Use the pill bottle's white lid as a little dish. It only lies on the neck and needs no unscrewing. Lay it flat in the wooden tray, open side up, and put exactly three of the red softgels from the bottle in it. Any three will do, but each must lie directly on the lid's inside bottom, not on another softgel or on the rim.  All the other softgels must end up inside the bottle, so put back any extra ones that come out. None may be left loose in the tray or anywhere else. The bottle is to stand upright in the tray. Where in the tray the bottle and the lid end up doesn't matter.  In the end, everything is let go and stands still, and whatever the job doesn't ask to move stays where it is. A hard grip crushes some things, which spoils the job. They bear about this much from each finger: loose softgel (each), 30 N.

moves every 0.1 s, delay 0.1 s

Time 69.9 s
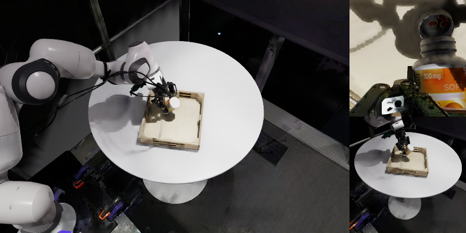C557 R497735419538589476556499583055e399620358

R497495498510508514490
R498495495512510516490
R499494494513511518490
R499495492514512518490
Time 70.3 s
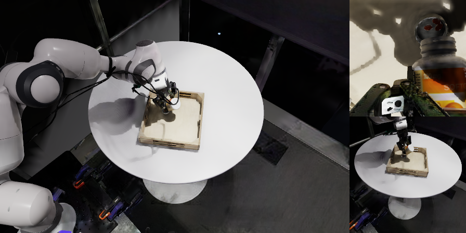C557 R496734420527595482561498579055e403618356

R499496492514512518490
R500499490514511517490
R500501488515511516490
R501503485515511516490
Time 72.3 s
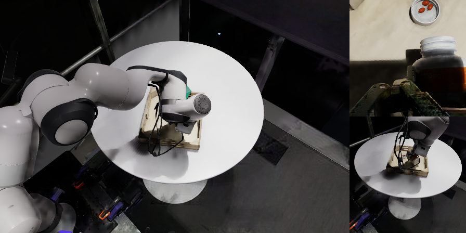C557 R504737405476588540586500551055e431612333

R499521497
R499519497
R499517497
R500514497
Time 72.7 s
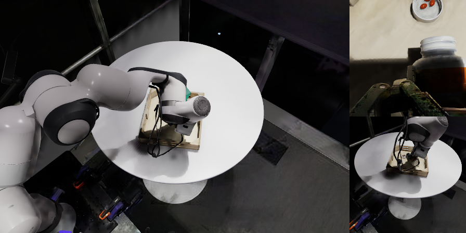C557 R504740404476588540586500551055e432613334

R500512498
R500511498
R500511498
R499508498
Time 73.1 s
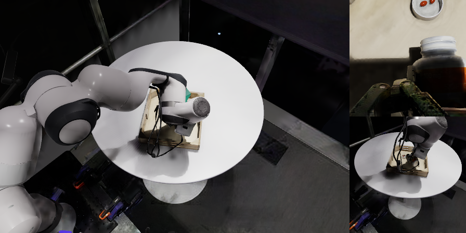C557 R504741404477589540587500550055e432614335

R499505499
hold
R500498500
R500497500
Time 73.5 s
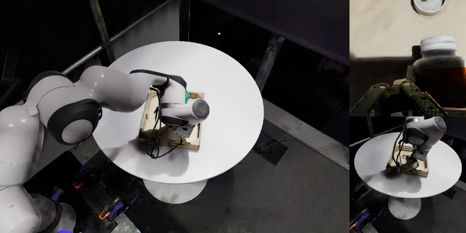C557 R504744404477589540587501550055e433615335

R500497500
R500497500
R500497500
R500497500
R500497500
R500497500
R500498500
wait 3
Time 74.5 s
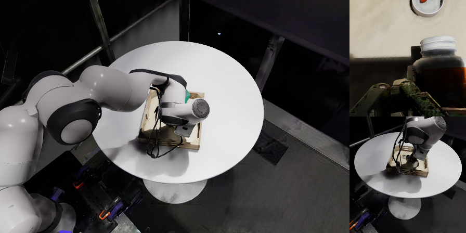C557 R504743404477589540587500550055e433615335

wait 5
R499501499500500500520
R499501499500500500520
R499501499500500500520
R499500499500500500512
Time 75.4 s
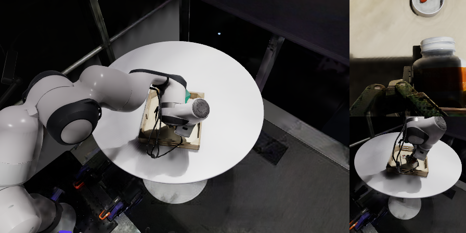C557 R504743404477589540587500550069e433615335

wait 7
R502500496493499496500
R504502492486498492500
R504502493487499492500
R502501496483500490500
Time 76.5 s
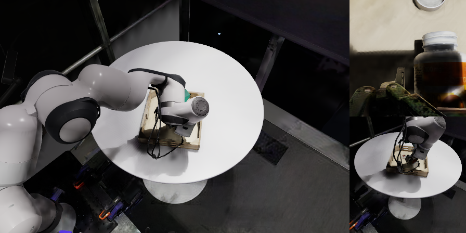C557 R504743402479591536586500551075e431614336

R502500497480500488500
R503499495476500486500
R503498496475499484500
R504499497475499483500
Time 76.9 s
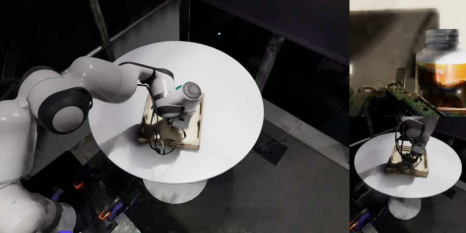C557 R505743401488598518585501553075e425614341

R505501497475499483500
R508504497475500483500
R510507497475500482500
R512509497474499482500
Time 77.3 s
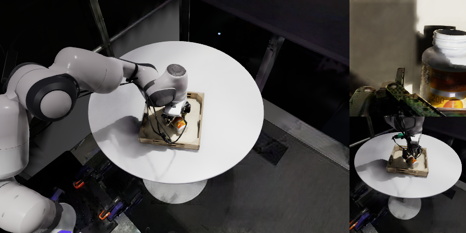C557 R503741400502600495584501555075e416615348

R513508499474499482500
R512509503476499484500
R512508508479499485500
R512507509484499487500
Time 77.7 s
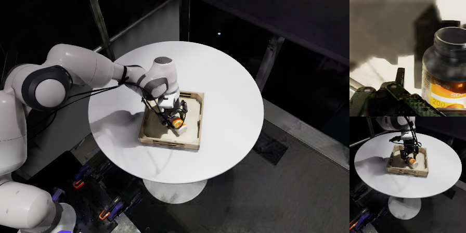C557 R503742399515595474583502556075e409620355

R513505508489500490500
R513502505493500492500
R513500503495501494500
R512498502495501494500
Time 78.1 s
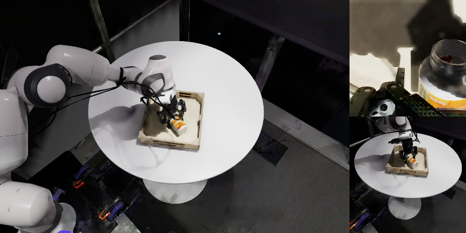C557 R503744400521592467582502557075e406625359

R510498503496501495500
R508500505497501496500
R505503504498500497500
R503503502
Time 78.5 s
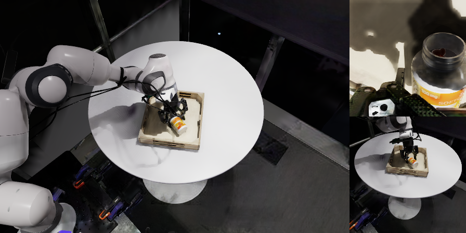C557 R505743400523590464583501556075e406626360

R502502500
hold
R499498499
R498497500
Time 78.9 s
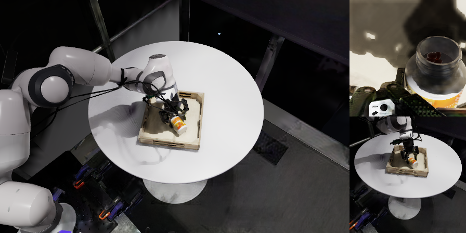C557 R506745401525590463582500557075e406628361

R497498500
R497498500
R497499499
R498499499
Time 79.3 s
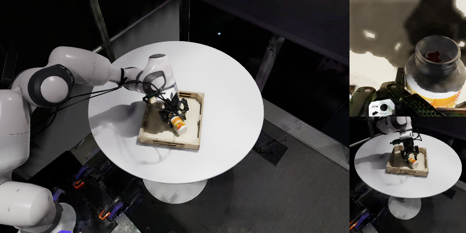C557 R506744401525589463582500557075e406628361

R498499499
R498499499
R498499499500500501460
R498499499500500501460
R498499498500500501460
R498500499500500501460
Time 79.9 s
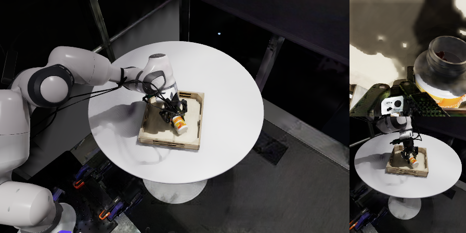C557 R506744401525590463582500557055e406628361

R498500499500500501460
R499500499500500500460
hold
hold
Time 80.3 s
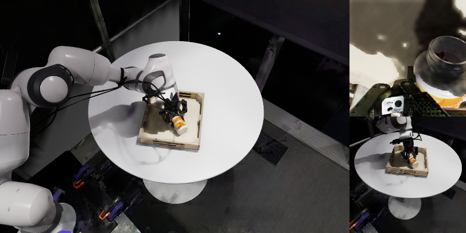C557 R506744400525590463583501556055e406627360

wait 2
R499492503502500501490
R498482504
R495480507508500506490
R493481508514500510490
R492484507519499514490
R493486507523499516490
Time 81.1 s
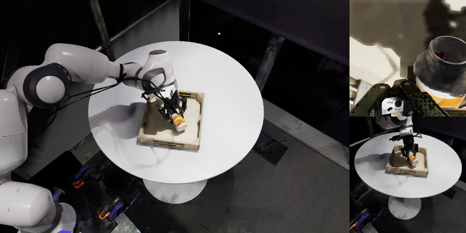C557 R505739402523592467583500556055e406624359

R496487506524499517490
R497487507525500517490
R497487508525500516490
R497488509525500515490
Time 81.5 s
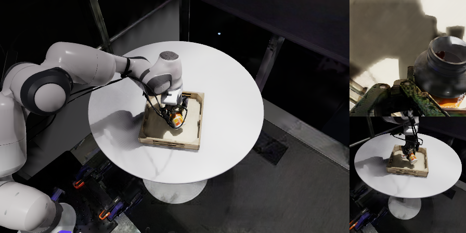C557 R503735404505599489583502556055e413614349

R497489509525500515490
R497490509525500515490
R498491509524500515490
R499491508524500515490
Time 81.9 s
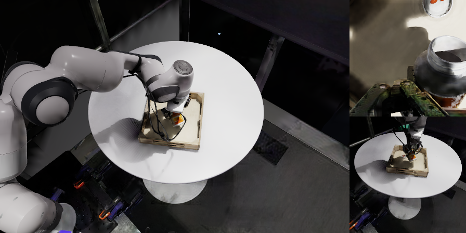C557 R501731406490599512583502556055e419610341

R499492508524500515490
R499492508524500515490
R499493508524501516490
R500493508525501516490
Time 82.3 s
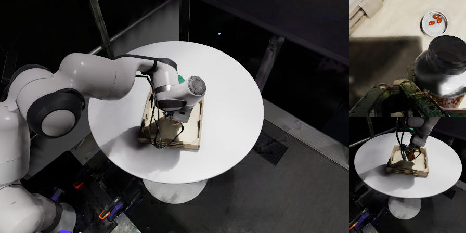C557 R499729407475591533582502557055e425608335

R502494509525501515490
R505495510525501515490
R506499510525501515490
R508501511525501515490
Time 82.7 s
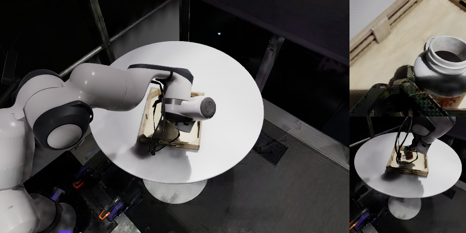C557 R496725408461576552582502557055e432609329

R511503512525502515490
R513505512525502514490
R515512511521502512490
R517519509517502509490
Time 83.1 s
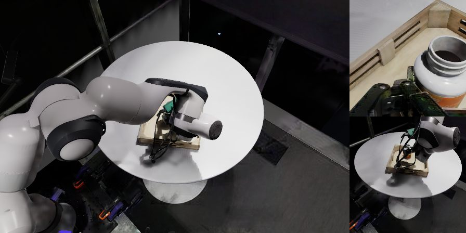C557 R494724408451557566582503558055e439614325

R517518509512502505490
R516518510509502503490
R515516510507502501490
R515513509506502500490
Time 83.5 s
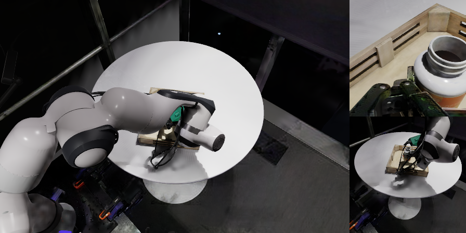C557 R495729408448549570581503558055e445620325

R515513507505503500490
R515511506505503500490
R515513506505503500490
R516514506505503500490
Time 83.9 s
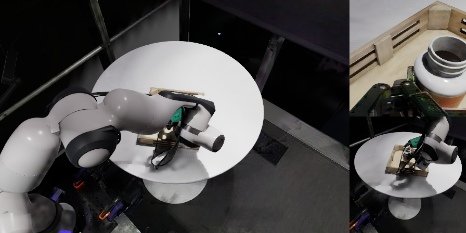C557 R494731409447548570581503559055e446621325

R516515506505503500490
R516513506505503500490
R516510506505503500490
R516508506505503500490
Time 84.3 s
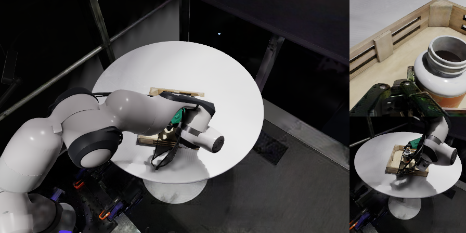C557 R494733409447548570581503559055e446623326

R516506506505504500490
R516506506505504500490
R515506505505503500490
R513507504504503500490
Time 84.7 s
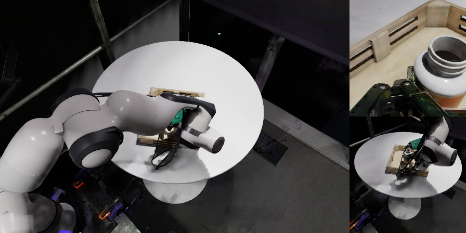C557 R495733410448547571581503558055e447624326

R510506503503502500490
R505503502
hold
R499498501
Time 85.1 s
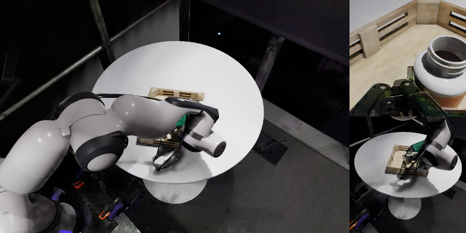C557 R499735410450544574583501556055e449627325

R497498500
R497498500
R497499499
R498499499
R498499499
R498499499
R498499499
R498499498
R498499498499500500533
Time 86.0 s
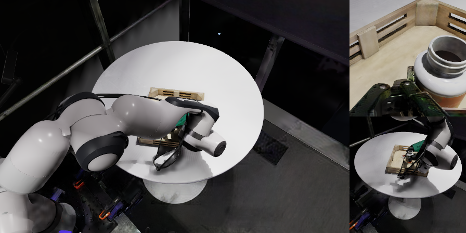C557 R499735411449544574583500556055e449627325

R499499498499500500533
R499499498499500500533
R499500497499500500523
R498500497499500500510
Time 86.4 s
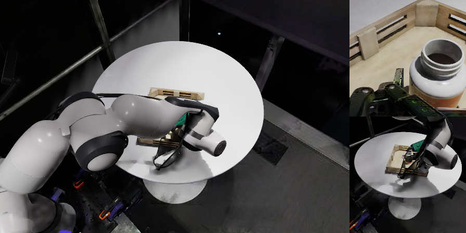C557 R499735411449544574583500556083e449627325

R498501498
R499501499
hold
hold
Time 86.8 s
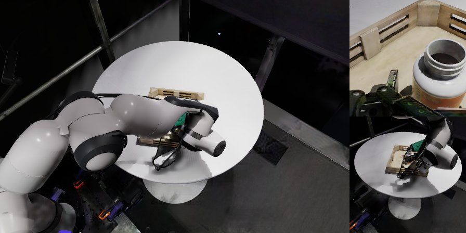C557 R498735410449545574583501556088e448626325

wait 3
R501485500
R501470500499500499500
R501464499494500496500
R499462498489500494500
R497466498484500491500
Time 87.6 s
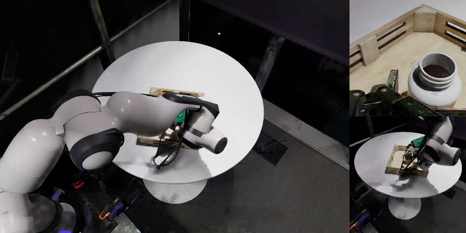C557 R499729411450547573583499556088e446622325

R495470500481500488500
R494473501479500487500
R494475501479500487500
R494476503481501488500
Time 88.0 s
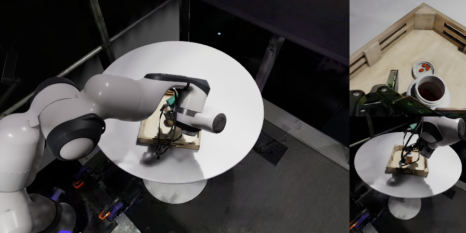C557 R499719411456564563582500557088e437612326

R494477504483501489500
R496486502488501493500
R498494499493501496500
R501501496497501499500
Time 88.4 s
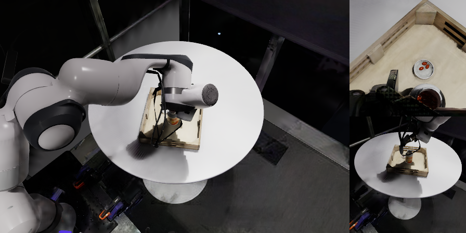C557 R497711414464577552582500557088e428605327

R504505494
R504505495
R503504497
R503503499
